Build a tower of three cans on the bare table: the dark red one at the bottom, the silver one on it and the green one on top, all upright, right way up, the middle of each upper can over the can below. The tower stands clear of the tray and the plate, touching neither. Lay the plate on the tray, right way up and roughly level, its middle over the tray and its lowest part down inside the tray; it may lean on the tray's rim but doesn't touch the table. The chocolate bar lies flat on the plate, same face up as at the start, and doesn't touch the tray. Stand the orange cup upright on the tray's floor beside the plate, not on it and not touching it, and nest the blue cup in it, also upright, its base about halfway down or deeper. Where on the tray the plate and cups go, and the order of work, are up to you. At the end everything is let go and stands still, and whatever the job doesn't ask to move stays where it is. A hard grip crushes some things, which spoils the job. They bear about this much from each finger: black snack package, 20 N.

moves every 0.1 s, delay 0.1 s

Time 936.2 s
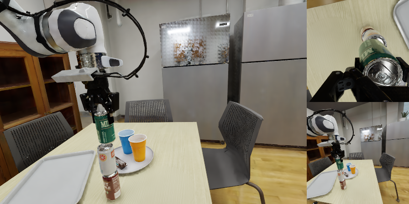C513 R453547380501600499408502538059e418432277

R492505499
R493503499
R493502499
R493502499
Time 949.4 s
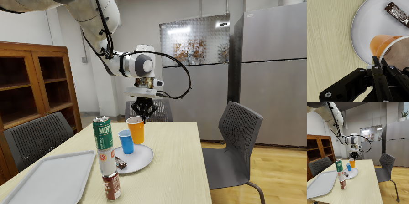C513 R483570436489599504404488524005e448458332

R498494496
R498495496
R499496497
R499499497
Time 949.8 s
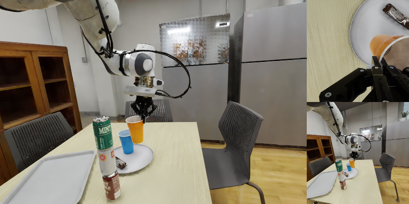C513 R482569436488599504404488526005e448457331

R500500498
R500501498
hold
hold
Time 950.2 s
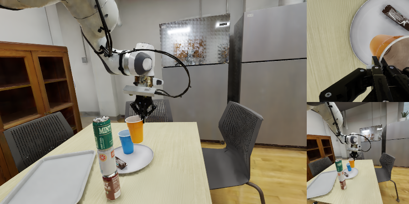C513 R482569435488599503404488526005e448457331

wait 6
R498493501
R496485500
R483479497
R470476492
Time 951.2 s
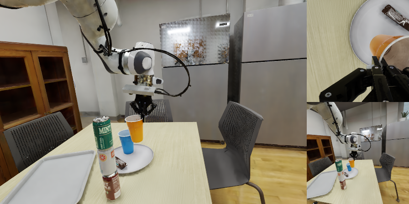C513 R482567435489599504404488526005e447456330

R465479489
R458486485
R455493483498500501495
R452499482
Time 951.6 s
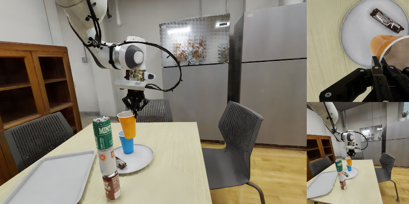C513 R470561433488599504404488525005e443451326

R463501487
R463504488
R462505489
R457507488
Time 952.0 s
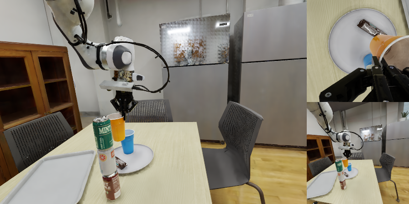C513 R460562430488599502404488525005e439448323

R465505490
R463505491
R461505492
R456506492
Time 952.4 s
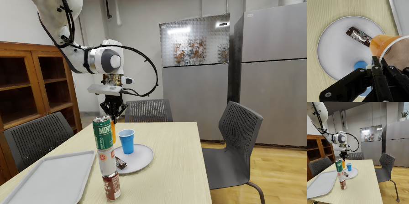C513 R447564427488599502404488525005e435445321

R464505494
R463505496
R462506497
R457507498
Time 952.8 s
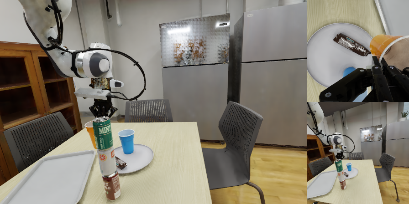C513 R435567425489599502404488525005e432444320

R464505499
R463505501
R462506502
R457507504
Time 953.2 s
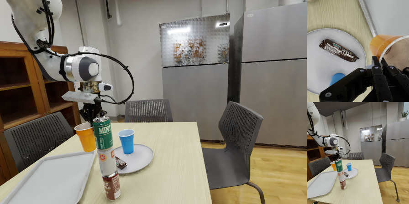C513 R423569424488599503404488525005e429444320

R465506504
R464508507500501501495
R463510510
R458512512
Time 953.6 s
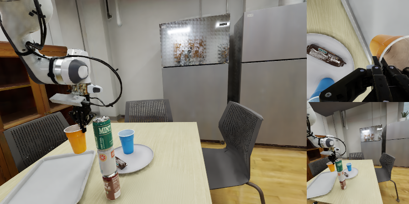C513 R412570424488599503404487525005e426444321

R466511513
R464512516
R462512521
R457513524
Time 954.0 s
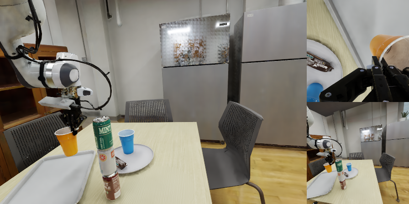C513 R401572424488599503404488525005e424445323

R464511523
R463513524
R462514526
R457515528
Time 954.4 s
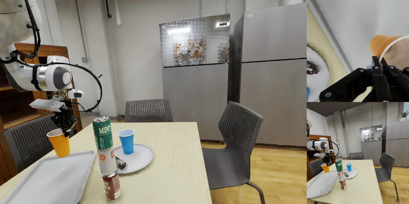C513 R391574427488599503404488525005e421448326

R464513526
R463515526
R462517526
R458519527
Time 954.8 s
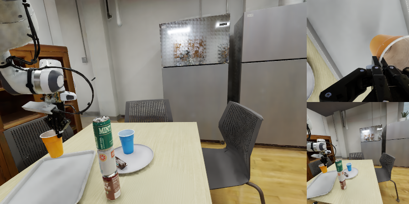C513 R380577431488599503404487525005e418451331

R467517524498501501495
R467520524
R470521523
R473521521
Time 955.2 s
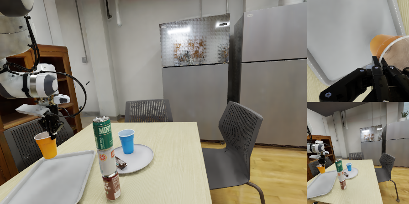C513 R369580435486599503404486525005e415456336

R478524518
R484525515
R491523513
R496522512
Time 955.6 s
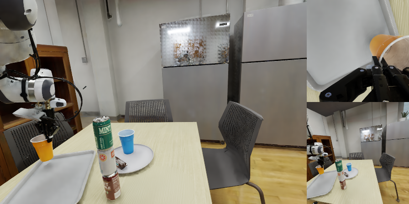C513 R363585437485599503404485525005e412461341

R499520512
R500519511
R499517511
R499517511
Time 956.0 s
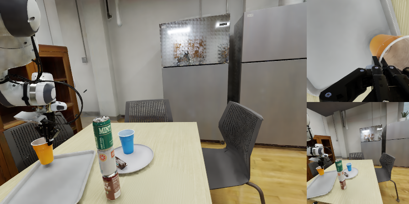C513 R362589437486599501404486525005e412464343

R499517511
R499517511
R499515511
R499512511
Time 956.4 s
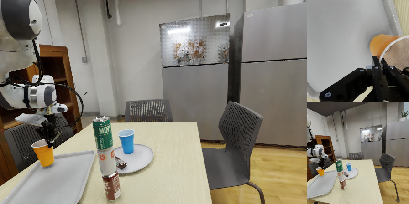C513 R362592437486599501404486525005e412465344

R499510511
R499508511
R500508510
R499507509
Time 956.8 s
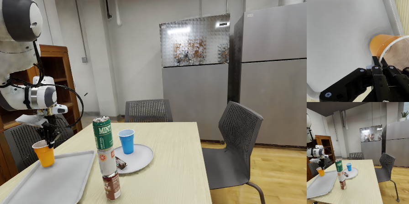C513 R362593438486599501404486526005e411466345

R499506506
R499503503
hold
R501501498
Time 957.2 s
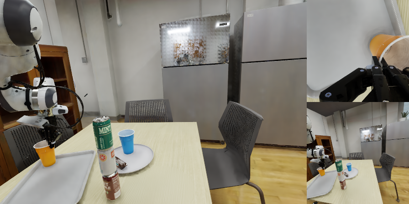C513 R362594441486599502404486526005e410468346

R502501497
R502501497
R502501497
R502501497
R502501497
R502501497
R502501497
R501501497
R501501497499500500521
R501501497500500500521
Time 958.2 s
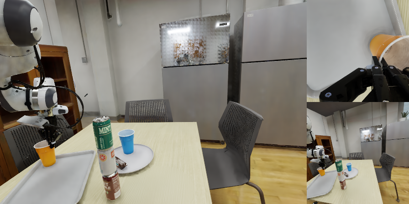C513 R362594441487599502404487526006e410468346

R501500498500500500520
R499498500501500500510
R498495501
R498495502
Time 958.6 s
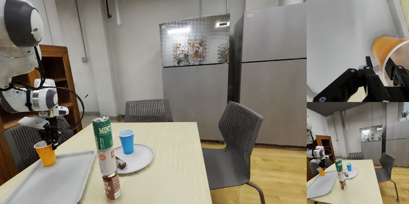C513 R363596440487599501404487526026e410469346

R498495502
R498495502
R498495502
R498496501
R499498500
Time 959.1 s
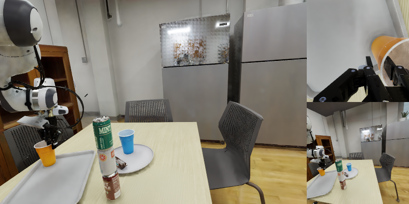C513 R362595440487599501404487526025e410468346

hold
R502493499
R503485498
R506474498
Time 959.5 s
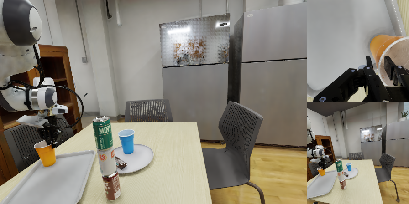C513 R362593441487599502404487526025e410468345

R510465497
R524467496
R536472496
R538481495497499501500
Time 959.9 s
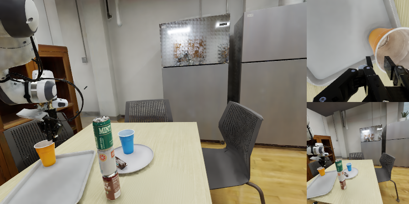C513 R366584443488599505405487527025e412463342

R542488496497498501500
R542493496497497502500
R543494497497497502500
R531495496497497502500
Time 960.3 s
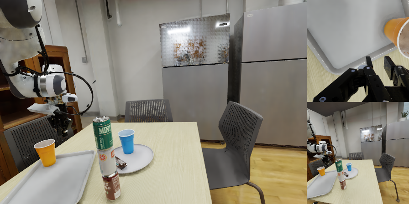C513 R378581444489599505405488528025e416460340

R531495496497498502500
R533495497497498503500
R539495498497497503500
R531496497497497503500
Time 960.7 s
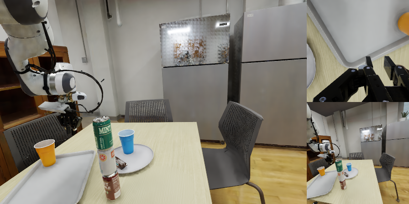C513 R391580445489599505405488528025e421459340

R533496498497497502506
R534497498498498502506
R539496500498498502505
R531497499498498502500
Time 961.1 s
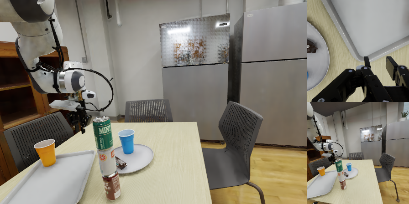C513 R401579446490599505405489528031e424459339

R533497500498497503500
R535497501498497503500
R541497502498497503500
R532497502497498502500
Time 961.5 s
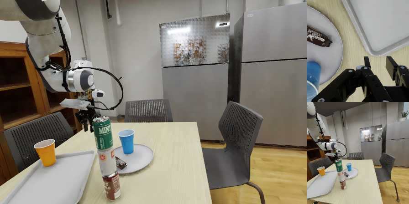C513 R412579447490599505405489527031e428459339

R533496504498498502500
R534496506498497503500
R539497508498497503500
R531498507498497503500
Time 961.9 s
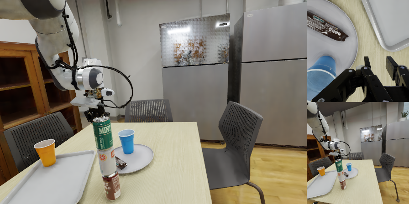C513 R425578448491599505404490528031e432459338

R532500509498498503500
R533502510498497503500
R539503512498497503500
R530504511499497504500
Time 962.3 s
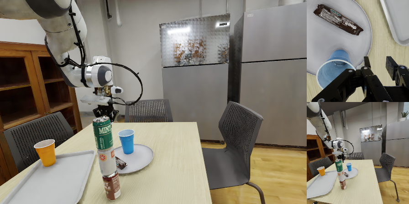C513 R437577448491600504404491527031e436460338

R533504512499498504500
R535504512499498504500
R540503513498497504500
R531503511498497504500
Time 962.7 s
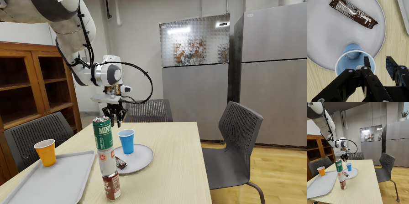C513 R448576450492600504404491528031e439462339

R529504512499497504500
R525505512499497504500
R523505511499497504500
R522504510499498504500
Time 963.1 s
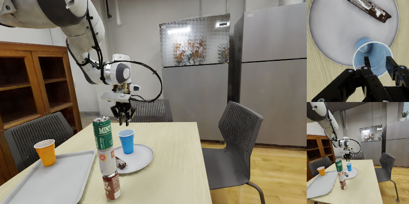C513 R457576451492600504404491527031e442464340

R518504509499498504500
R514504509499498504500
R511504508499497504500
R509504508499497504500
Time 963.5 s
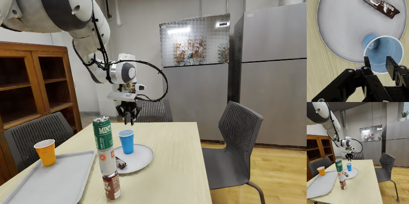C513 R463576452492600504404491528031e444466341

R509504507499497504500
R509504507499497504500
R510504507499497504500
R508505506499498504500
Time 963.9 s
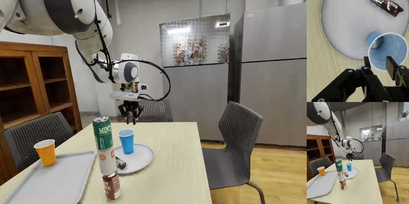C513 R466576453492600504404491528031e445467341

R505505506499498504500
R502505505499497504500
R500504505499497504500
R499504504499497504500
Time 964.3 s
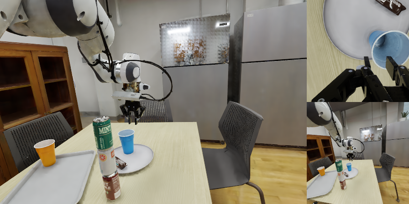C513 R467576453491600504404491528031e446469342

R499504504499497504500
R500504504500498503500
R501503504
R501501503
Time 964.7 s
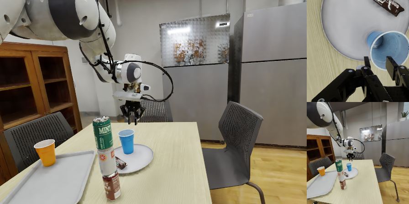C513 R467577454488599503404488526031e447470343

hold
hold
hold
hold
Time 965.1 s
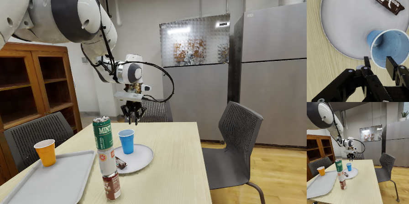C513 R467577455488599504404487525031e447471343

R499500498
R499500498
R499500498
R499500498
R499500498
R499500498
R498508498
R497516498
R496524499
R497530502
R497532504
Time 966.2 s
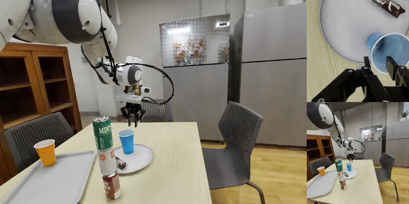C513 R466581453487599502404487525031e447472344

R498532505
R499528505
R500524506
R501518505
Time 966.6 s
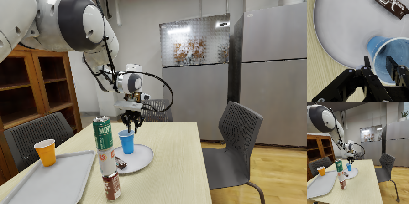C513 R465589453486599502404486526031e448475346

R502514506
R502509506
R503506506
R503504506502500498468
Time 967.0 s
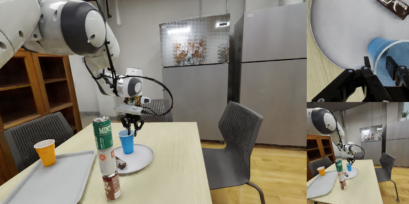C513 R464593453486599502404486526031e448477347

R504503506502500498468
R504503506502500498471
R503503504501500498481
R502502503500500498491
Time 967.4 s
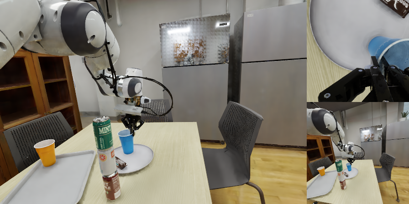C513 R465593454487599503404487526005e448477347

R502501502500500499495
R502501502500500499495
R502501501500500499495
R502501501
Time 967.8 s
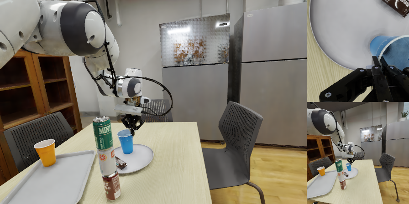C513 R465593454488599503404487525005e447478347

R502502501
R501502501
hold
R501497500
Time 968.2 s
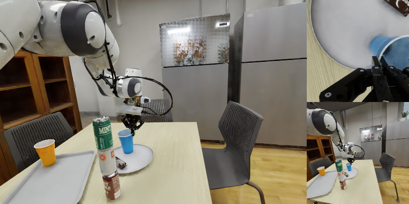C513 R465593455488599503404488525005e447478347

R500492499
R500481499
R499470499
R498457498
